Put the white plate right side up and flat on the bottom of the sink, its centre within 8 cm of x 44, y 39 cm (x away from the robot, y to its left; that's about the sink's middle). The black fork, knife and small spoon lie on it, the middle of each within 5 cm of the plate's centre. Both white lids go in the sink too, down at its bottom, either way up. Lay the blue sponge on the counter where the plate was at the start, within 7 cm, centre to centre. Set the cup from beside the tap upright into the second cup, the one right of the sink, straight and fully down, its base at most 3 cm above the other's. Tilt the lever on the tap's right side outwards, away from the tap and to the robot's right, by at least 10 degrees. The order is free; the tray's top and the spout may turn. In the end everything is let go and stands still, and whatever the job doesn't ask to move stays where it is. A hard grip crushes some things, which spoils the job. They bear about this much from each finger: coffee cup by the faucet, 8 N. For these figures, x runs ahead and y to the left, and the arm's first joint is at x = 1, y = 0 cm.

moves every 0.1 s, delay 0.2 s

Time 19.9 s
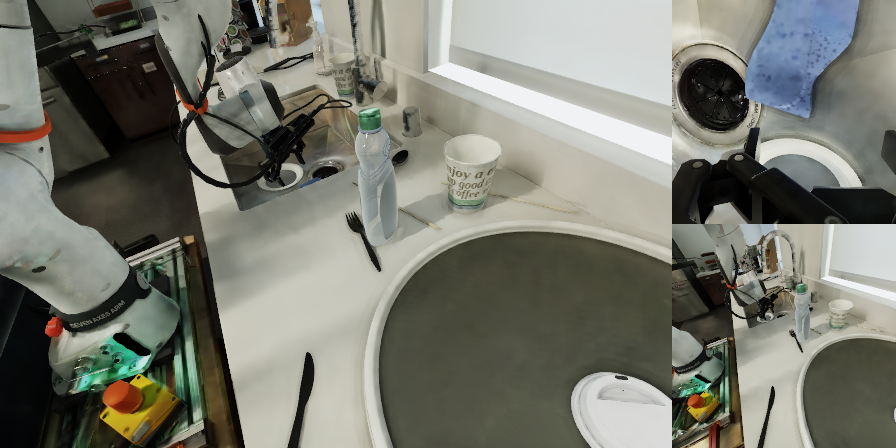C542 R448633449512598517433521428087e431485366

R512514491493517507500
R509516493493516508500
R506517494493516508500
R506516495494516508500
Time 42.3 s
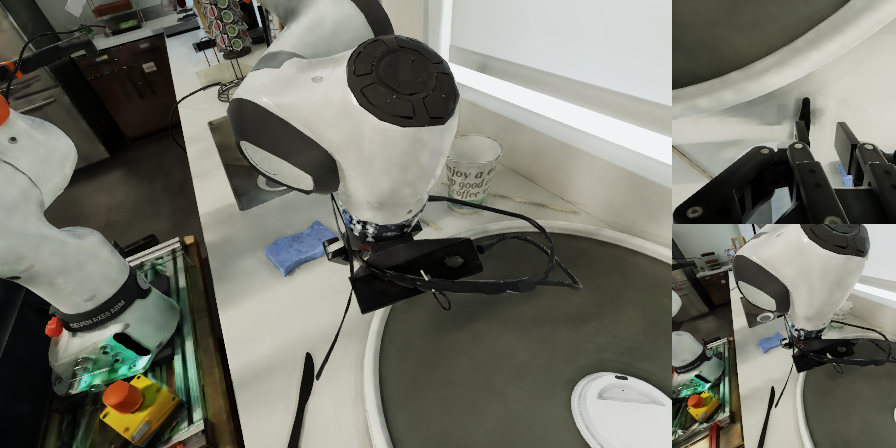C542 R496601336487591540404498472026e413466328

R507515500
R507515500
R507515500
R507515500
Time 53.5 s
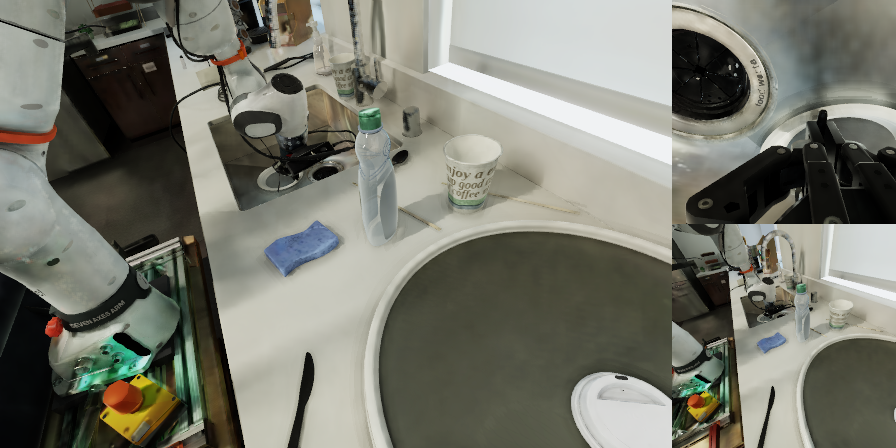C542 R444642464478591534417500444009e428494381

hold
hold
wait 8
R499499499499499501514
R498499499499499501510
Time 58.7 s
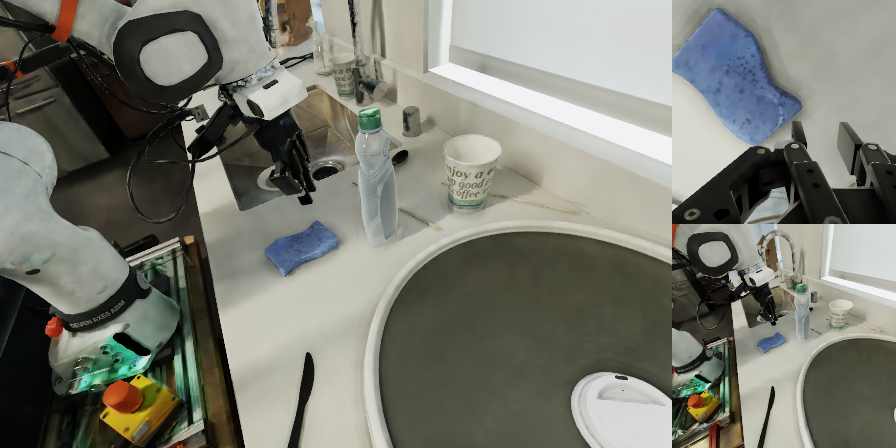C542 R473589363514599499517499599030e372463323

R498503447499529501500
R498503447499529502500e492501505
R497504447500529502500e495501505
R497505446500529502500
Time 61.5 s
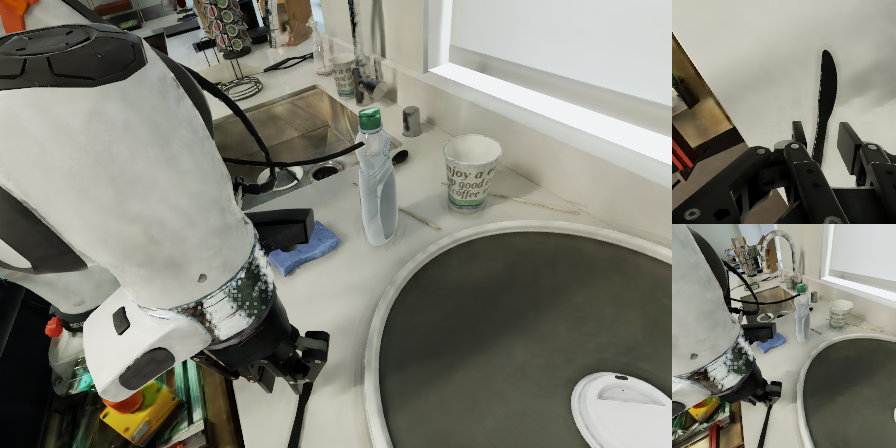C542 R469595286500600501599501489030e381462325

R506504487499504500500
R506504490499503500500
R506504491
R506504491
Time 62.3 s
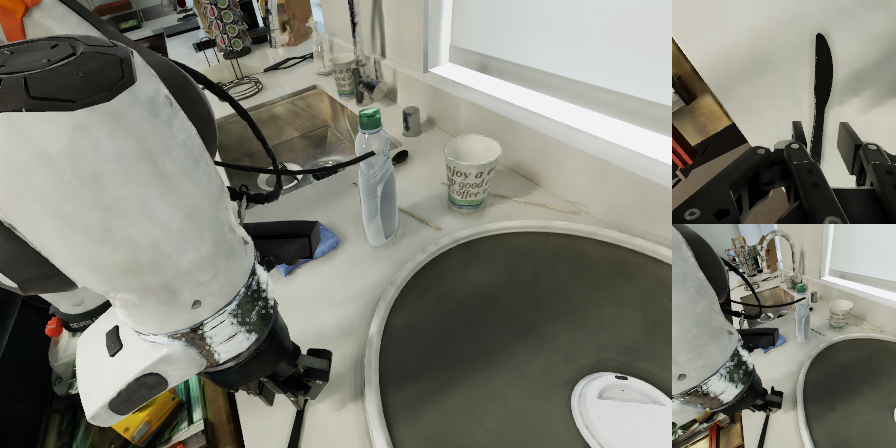C542 R470595283500600501599501485030e383462324

R502501500
hold
hold
R499498501
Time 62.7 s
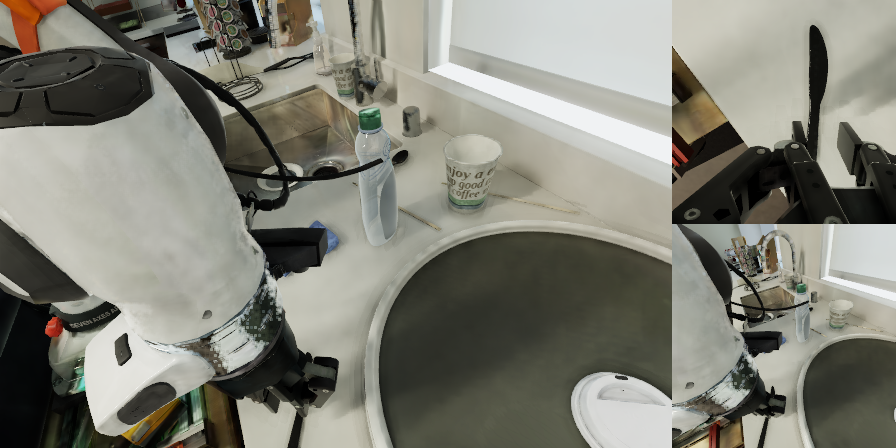C542 R471596282499600500599501485030e385462324

R499498501
R499498501
R499498501
R499498501
R499498501
R499498501
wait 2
R498501501
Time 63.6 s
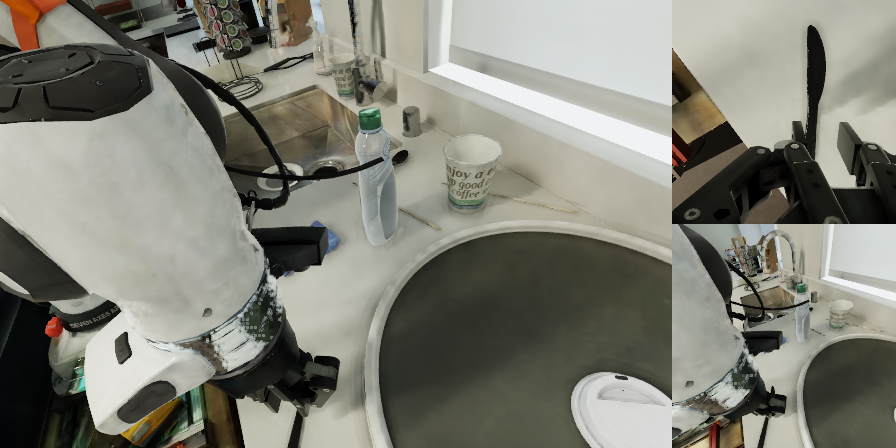C542 R472596282500600500599500485030e385462324

R498501501
R498501501
R498501501
R497501501
R498504501
R499507500
R500509500
R501511498
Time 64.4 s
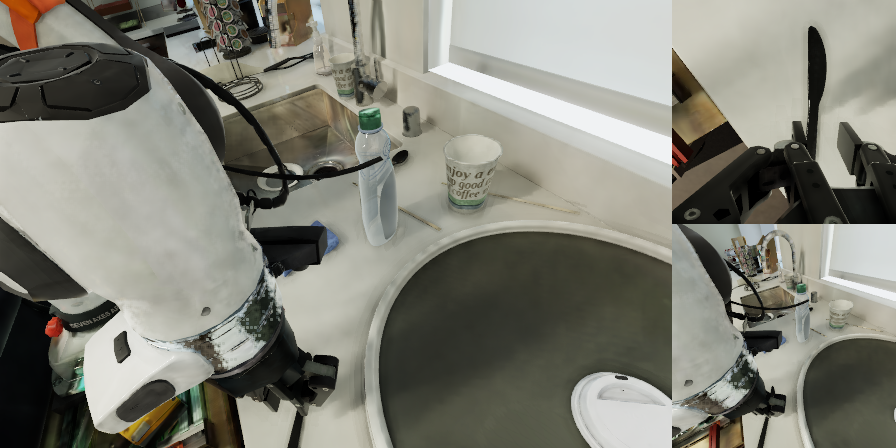C542 R471596282499600500599501485030e385462324

R503513497
R504514496499499499500
R504513496
R504513496
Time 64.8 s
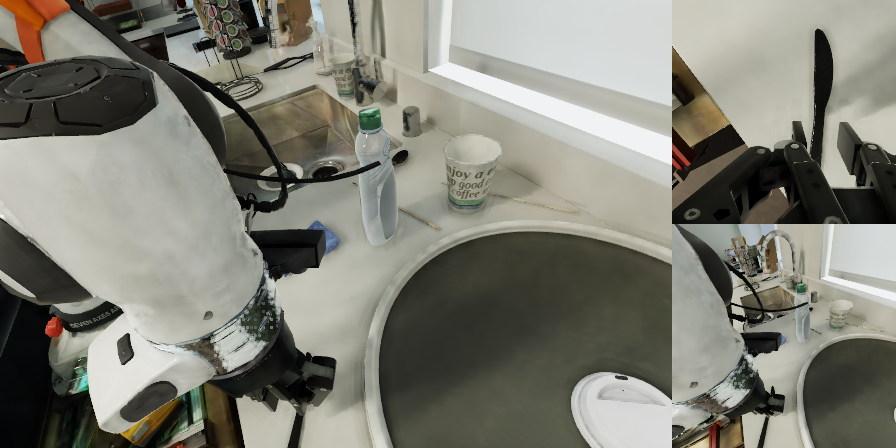C542 R470597283499600500599501485030e386462324

R505513496
R505514496
R505515496
R505513496
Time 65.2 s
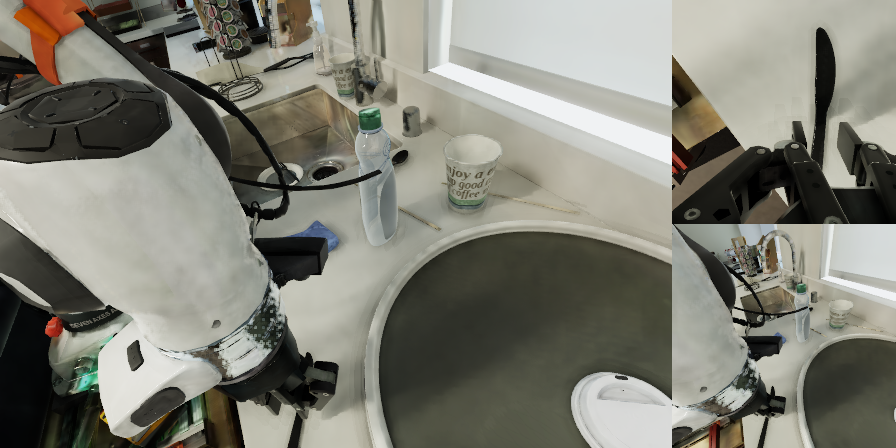C542 R470600282499600500599501485030e389462324

R504512497
R504511497
R505511497
R505511497
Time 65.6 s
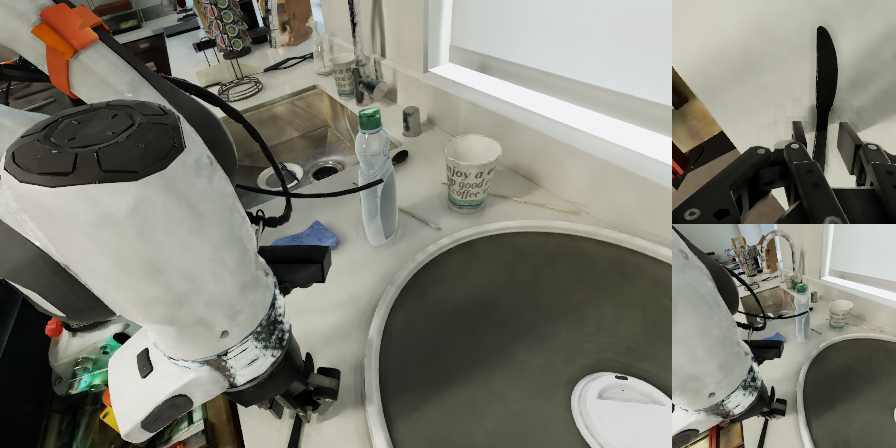C542 R470602282499600500599501484030e391462323

R505511497500497499500
R504511497500497499500
R504511498500497499500
R504511498500497499500
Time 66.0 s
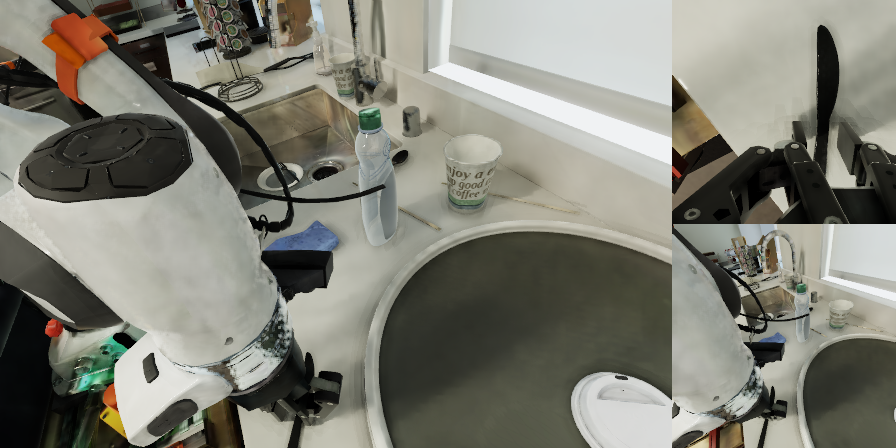C542 R471604282499600500599501484030e392462323

R504512498500497499500
R500500500500500500500
hold
hold
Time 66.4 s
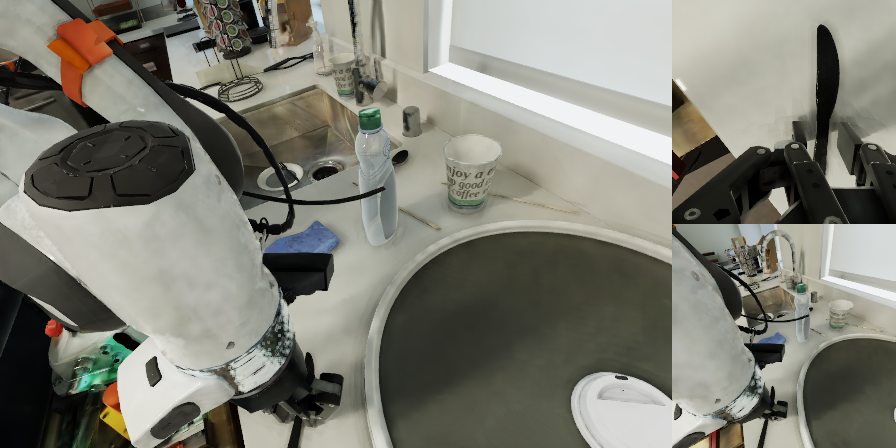C542 R471605282499600500599501484030e393462322

hold
R500500500500500500470
R500500500500500500470
R500500501500500500472
R500501501500500500483
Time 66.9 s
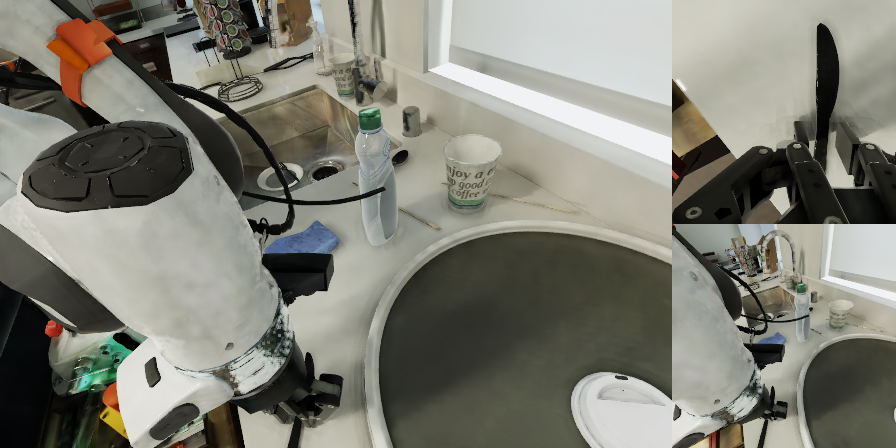C542 R471605282499600500599501484023e393462322

R500500501500499500491
R500500501500499500492
R500500501500499500492
hold
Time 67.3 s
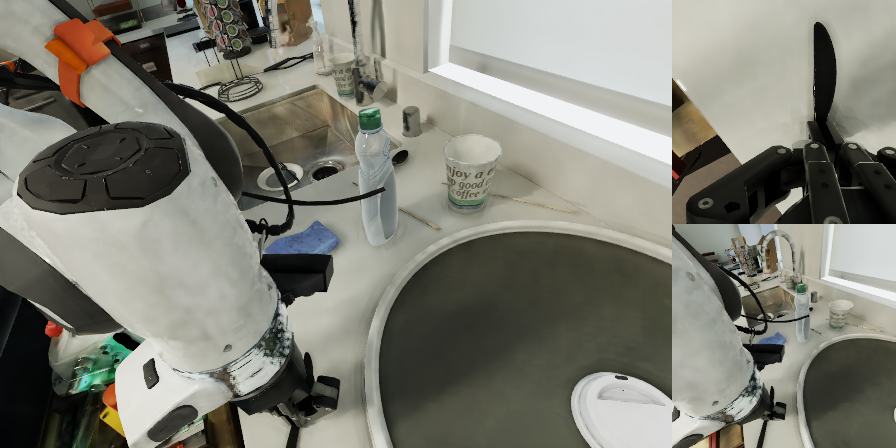C542 R471605282499600500599501483008e393462322

hold
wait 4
R500488500
R500475500
R500463500
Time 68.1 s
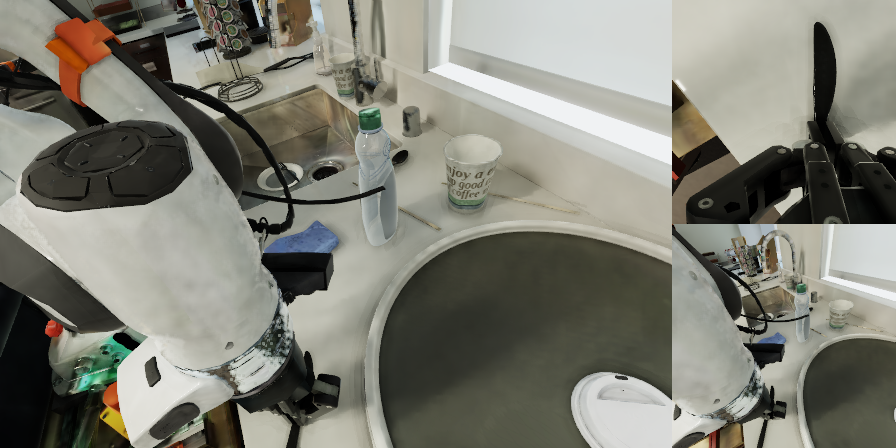C542 R471605282499600500599501484008e392462322

R502454499
R503463497
R504475496
R503487496
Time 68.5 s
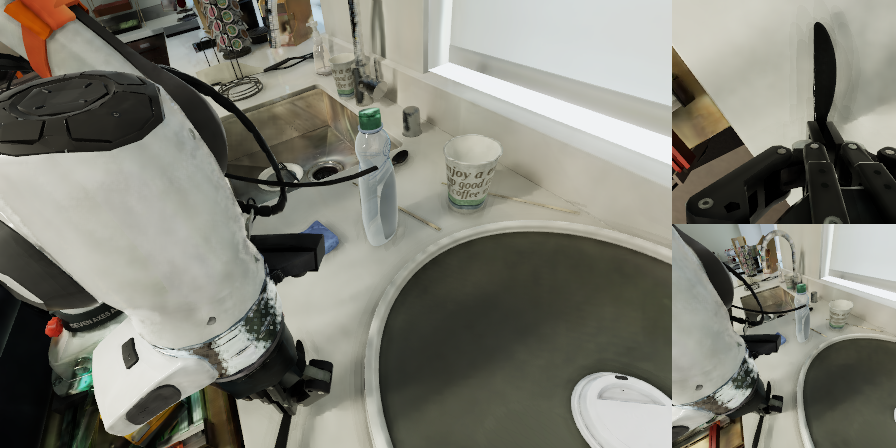C542 R470596283499600501599501486008e385462324

R503495495
R503498495
R503498495
R503498495
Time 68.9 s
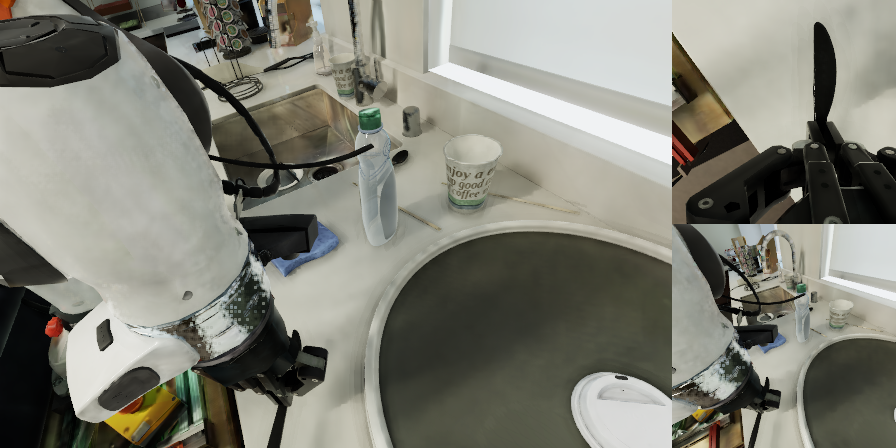C542 R470593283500600501599500486008e381462325

R503498495
R502499495
R501500496
R501501498
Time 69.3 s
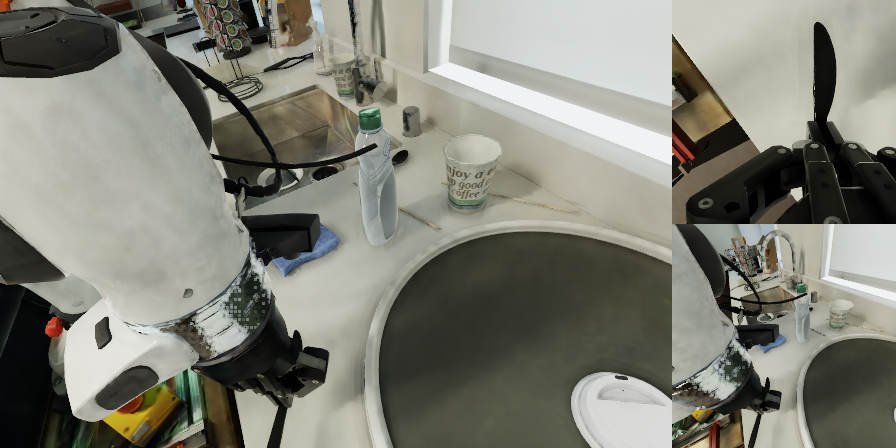C542 R470592283500600500599500484008e381462325

hold
hold
hold
hold
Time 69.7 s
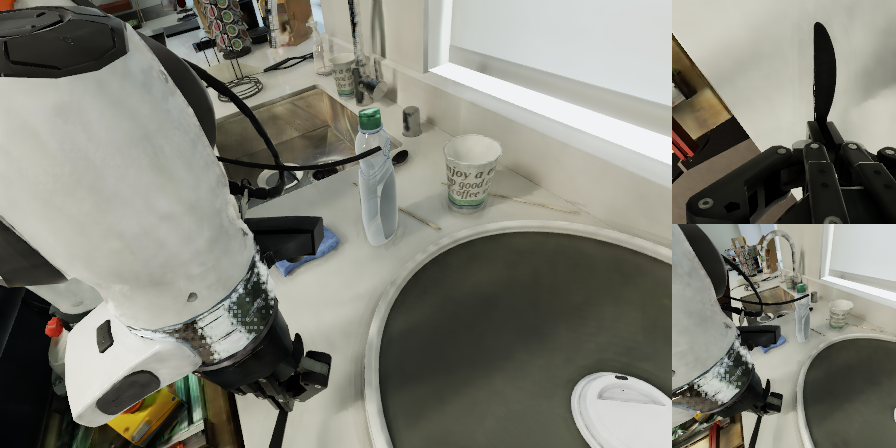C542 R471592282499600500599501484008e382462325

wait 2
R499499515500492500492
R499498529500484500492
R498497542500477500492
R496497552501473499492
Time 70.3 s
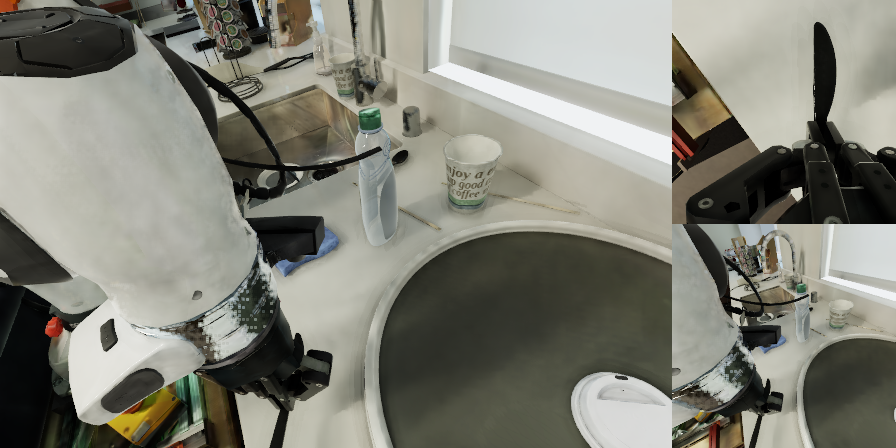C542 R471592283498600499599502488008e382462325

R493496555501471498492
R491495555502470498492
R490494555502470498492
R490494554502470498492
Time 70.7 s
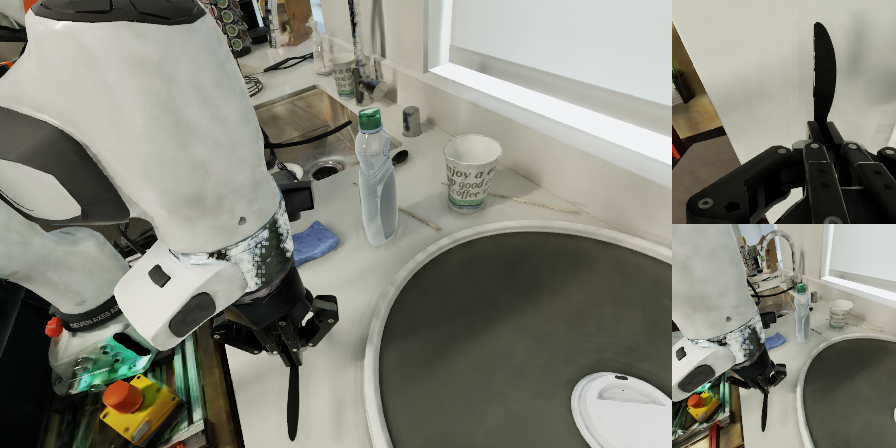C542 R472592295497600498599503510008e379462326

R490494554502470498492
R490495554502470498492
R489495553502470498492
R489496553502469498492
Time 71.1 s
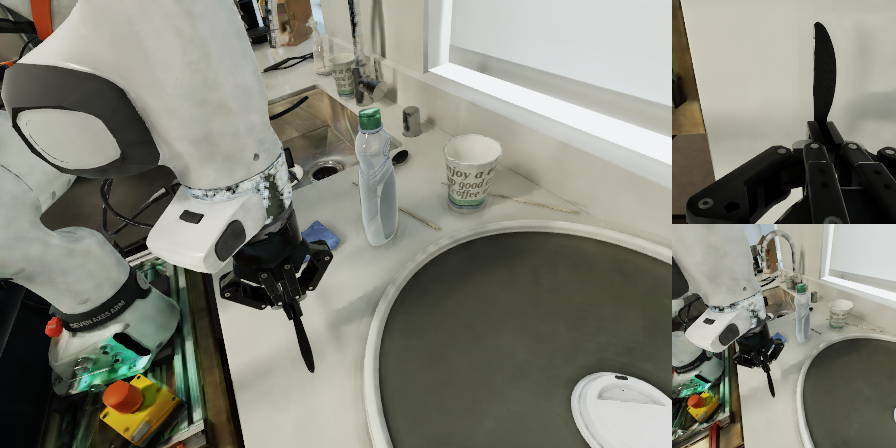C542 R471590310498600498593503536008e373463327

R489496553503469498492
R488497553503470499492
R488498554503470499492
R488498554503470499492
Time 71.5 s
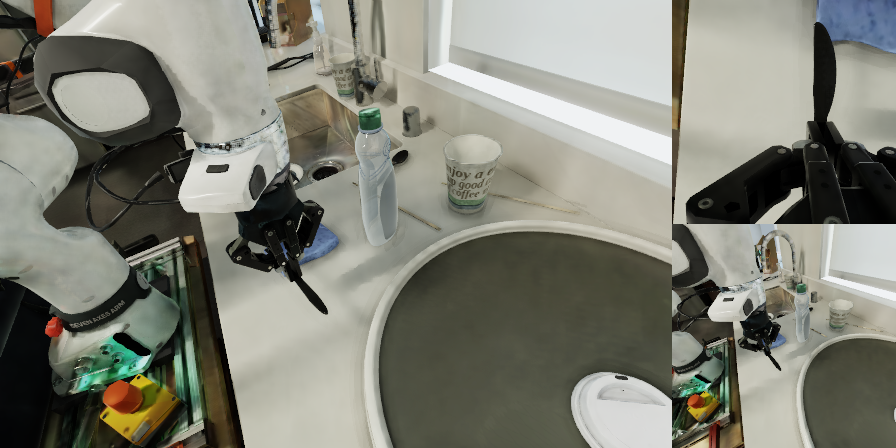C542 R470589325499600497577503564008e368464325

R487499555504470499492
R486500554504470500492
R485500554504471500492
R485501553504471500492
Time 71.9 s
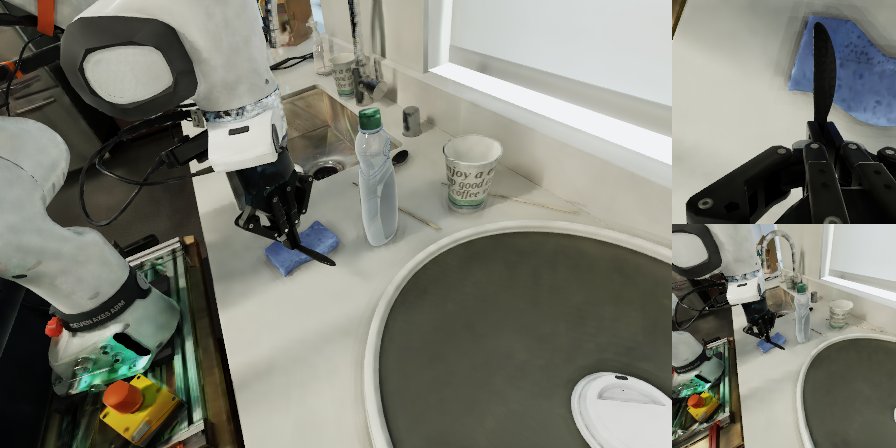C542 R468588338500600496559504581008e366464323

R484502553504471501492
R484503553504470501492
R484504552504470501492
R485505552504470501492
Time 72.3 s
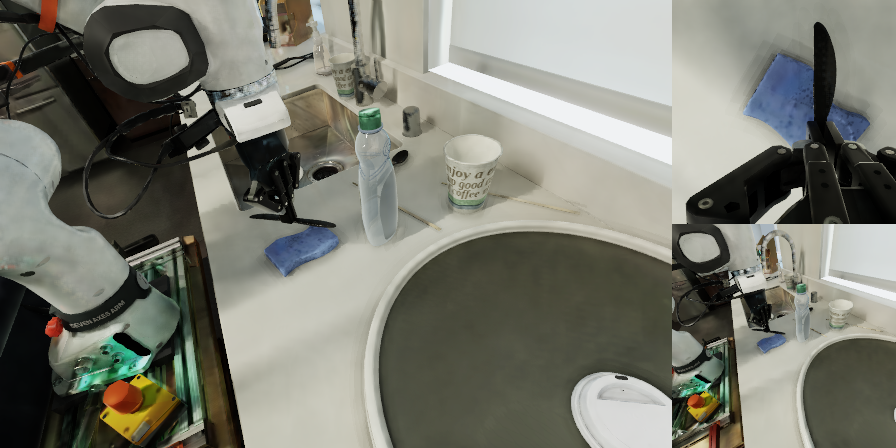C542 R465588352500600496535504594008e367464321

R485507552504470501492
R487508552504471501492
R488509553504471501492
R489510553503471501492
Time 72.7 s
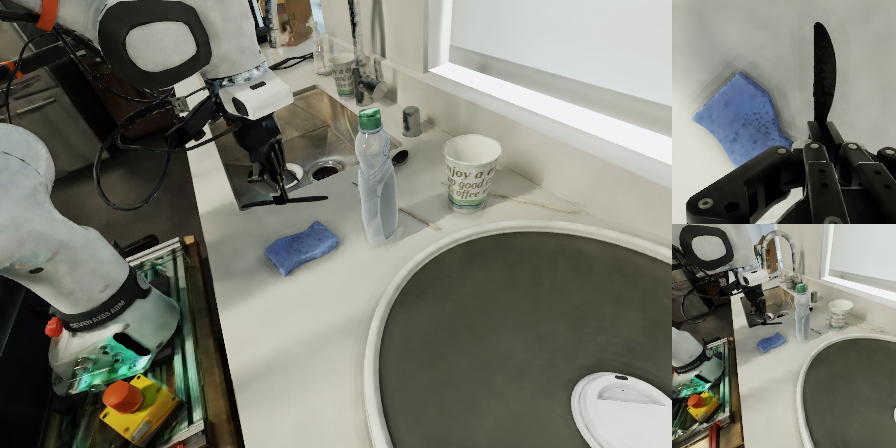C542 R460589367500600496504504600008e370464319

R489511553503471501492
R489512553503470501492
R488514553504470501492
R487514553504471501492
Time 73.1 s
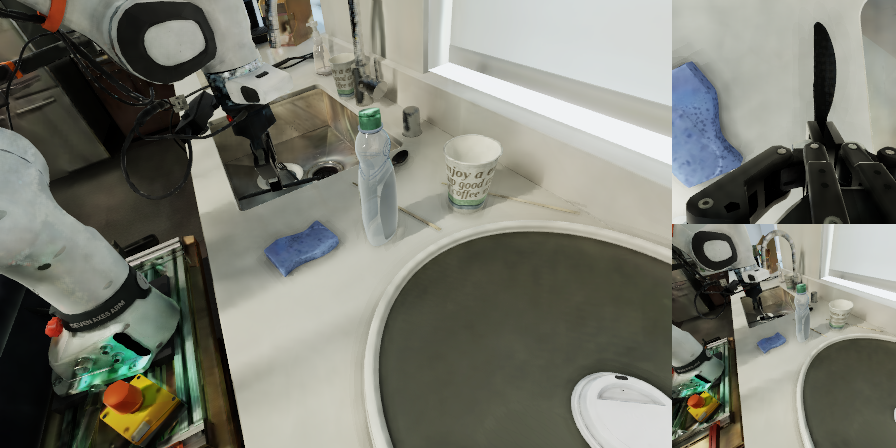C542 R456591379501600496480504598008e375463320

R487515552504471501492
R486516551503471501492
R486517551503471502492
R486518551503471502492
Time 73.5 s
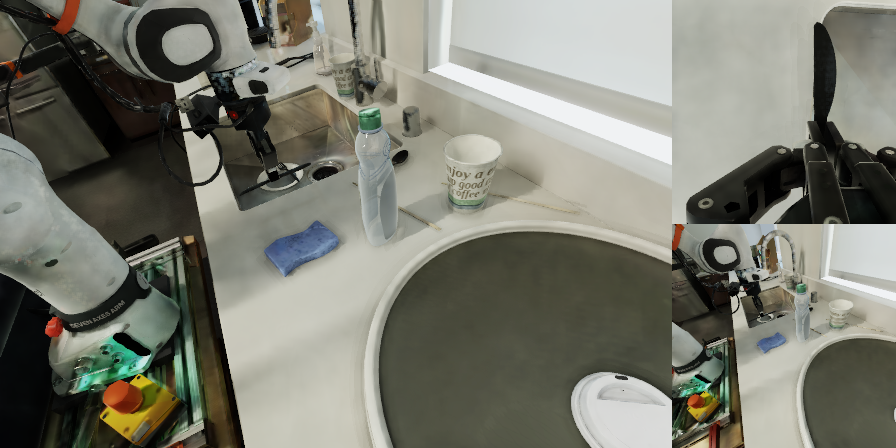C542 R452594392501600497453503588008e381462325

R486519551503471502492
R487520551503471501492
R486520551503471501492
R486521550503471501492
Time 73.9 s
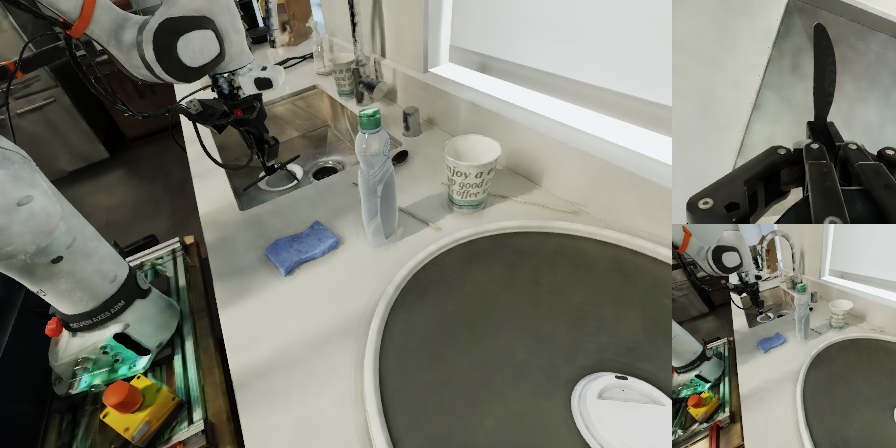C542 R447598405501600497430503572008e388461332

R487522550502471502492
R487522549502471502492
R488523550502471501492
R489524550503471501492
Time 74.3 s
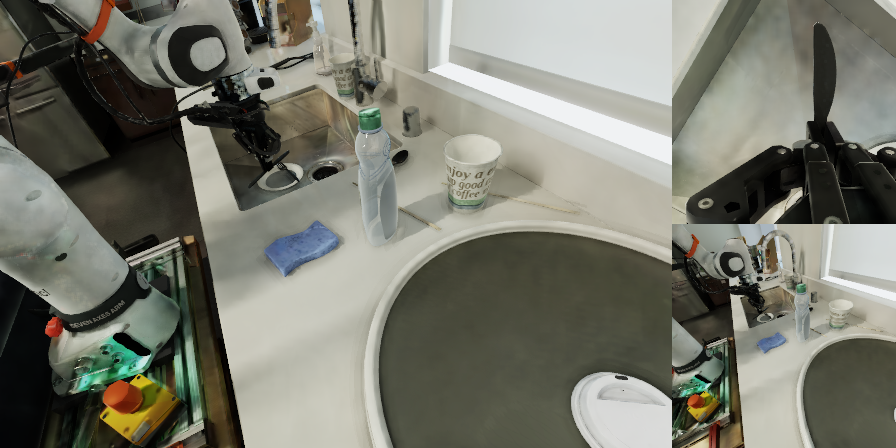C542 R442603417501600498413502550008e394463342

R490525549503471501492
R491526548502471500492
R492526548502470500492
R493527549502470500492
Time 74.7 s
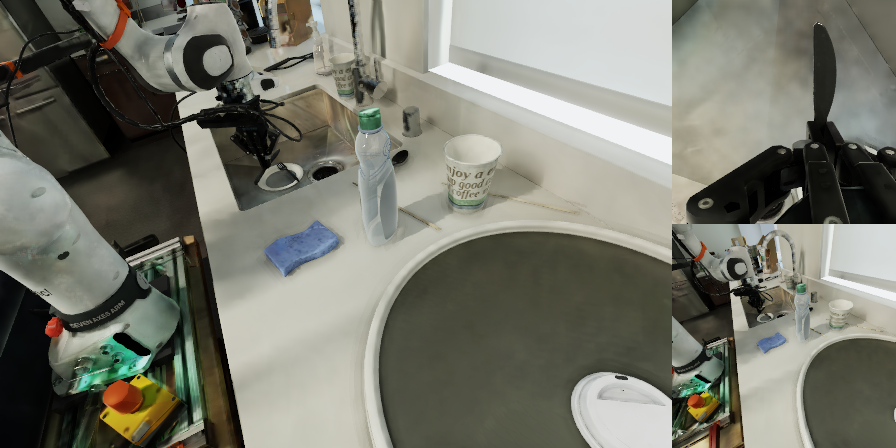C542 R436610431500600498402500522008e400466354

R493527549502470500492
R495528549503470500492
R495529549503470500492
R496530549503470500492
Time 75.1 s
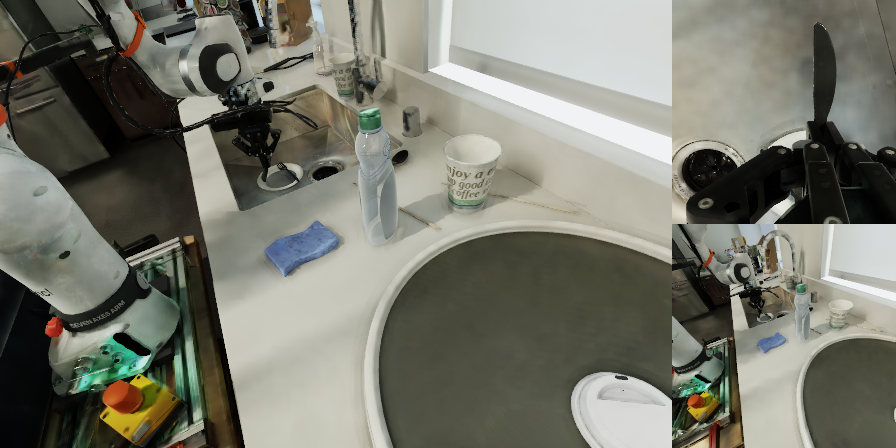C542 R433616442500600498400500497008e405470363

R497530549502470500492
R497531550502470500492
R498531550502473500492
R499531548502475500492
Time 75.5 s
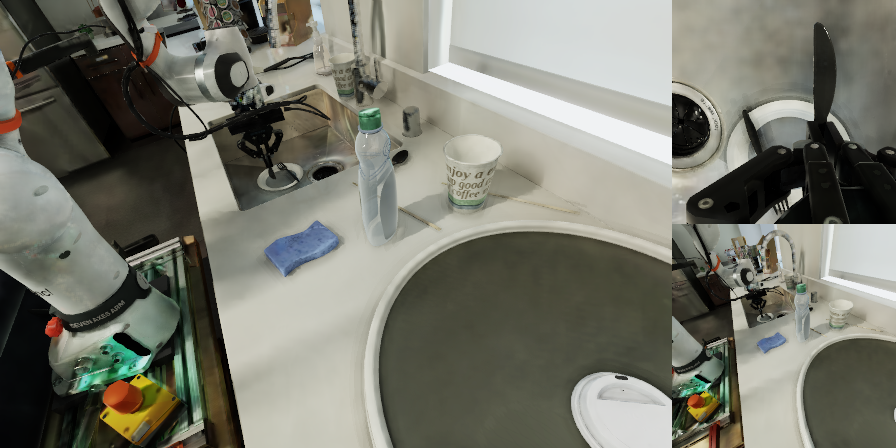C542 R431623453500600498405499470008e410477373

R500523536502482500492
R501523531501487500492
R502520526501490499492
R501519524501492499492
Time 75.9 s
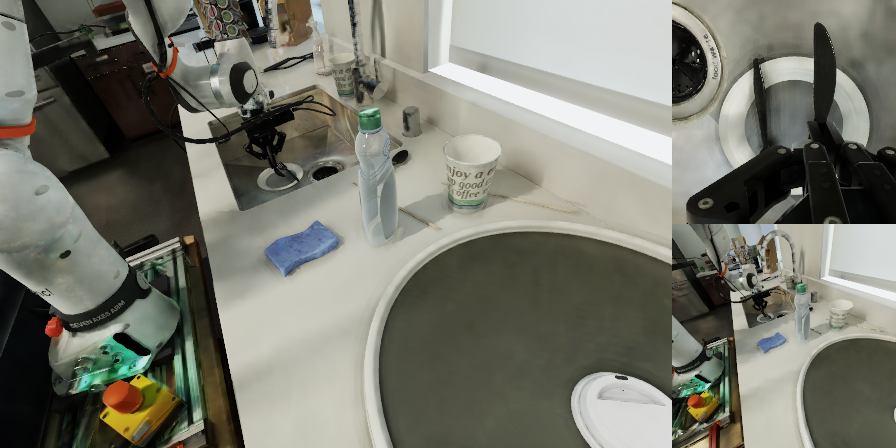C542 R430632465499600499413499450008e414486382

R500515518501493499492
R500514513500495499492
R501513509500495499492
R502513506500496499492
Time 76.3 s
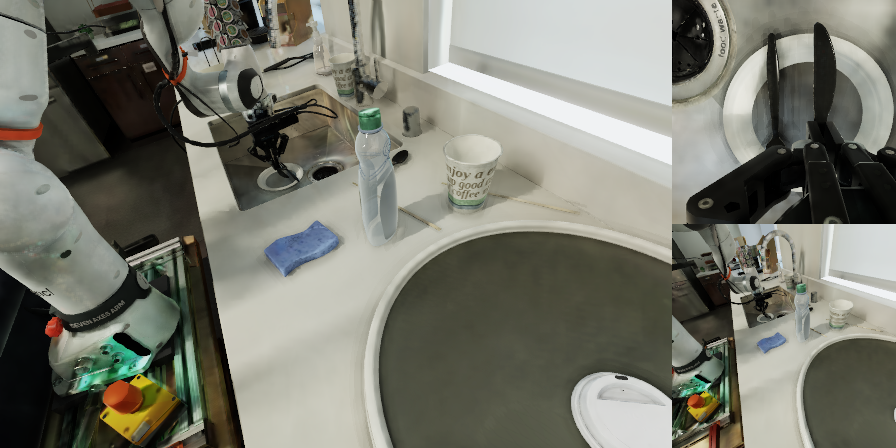C542 R430636470499600499415499447008e416491386

R502512505501496499492
R502510504501496498492
R502510504501496498492
R503510505502496498492
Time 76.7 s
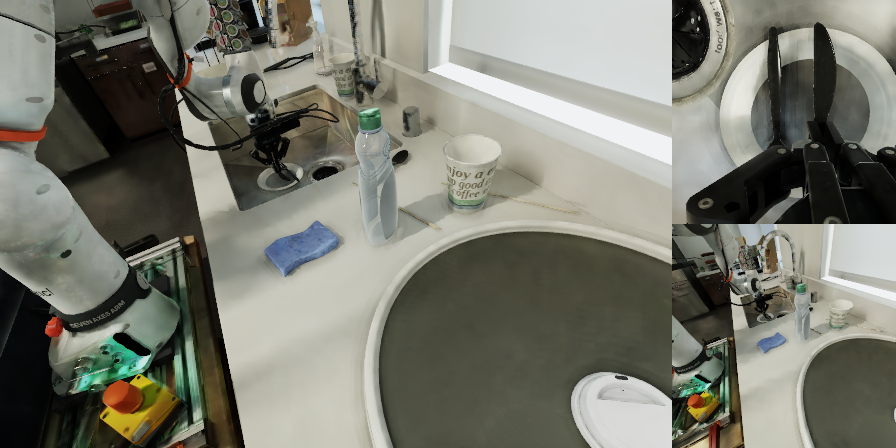C542 R430640470498600499415498447008e417494388

R502509506502497498492
R502507506502497498492
R502505506502497498492
R502503507503497498492
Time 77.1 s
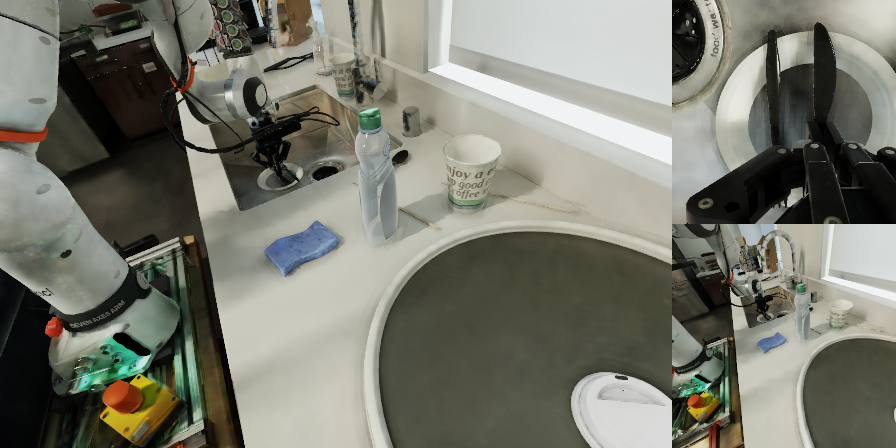C542 R430642470498600498416497447008e418495389

R502502506503497498492
R502501506503497498492
R502501506503497498492
R501502505502497498492
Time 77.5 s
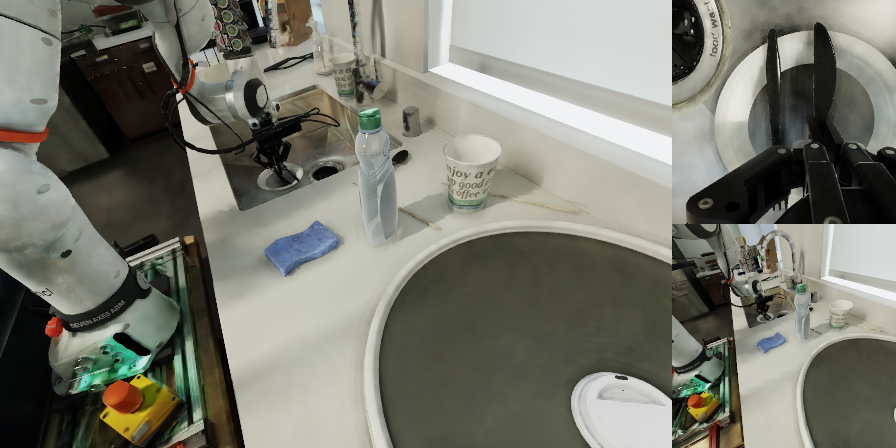C542 R430642470498600498416497447008e418496389

R500501503
R500501501
hold
hold
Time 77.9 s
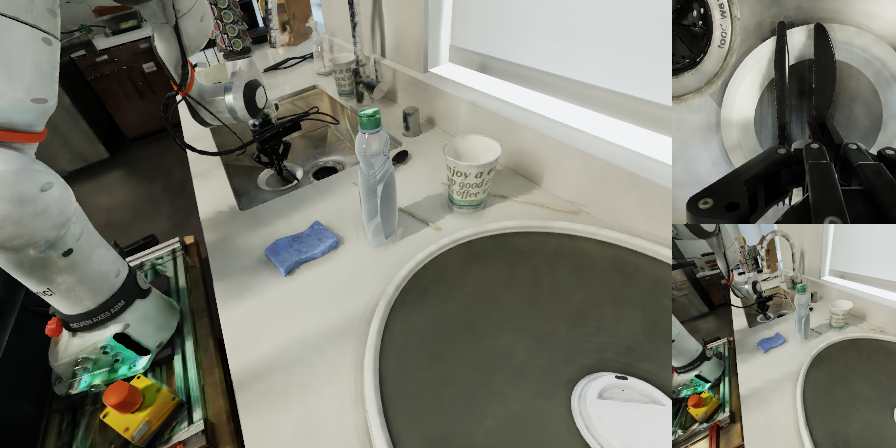C542 R430643472500600500417500445008e417496390

hold
hold
hold
hold
